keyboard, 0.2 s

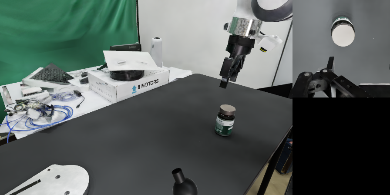R 289 247 611, -7 100 2, -66 -3 -75, 84. Camera 463, 0 44 90, 100 0 0

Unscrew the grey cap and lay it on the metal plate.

> d12 f23 w6 l1
